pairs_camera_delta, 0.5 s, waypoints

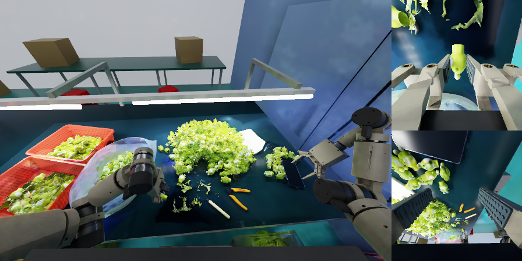R 493 193 611, -37 70 60, 2 66 -75, 76. L -163 311 599, 0 75 66, -12 65 -75, 24. Base. Head 0 41. Camera 679, 0 -75 -66

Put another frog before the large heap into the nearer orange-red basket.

R: position x=+0 y=+0 z=+0 | L: position x=-51 y=-118 z=-17 rotation rx=+0.9 ry=-5.8 rz=-3.2 grip=-5 | base forward=+0 left=+0 turn_left=+0.0
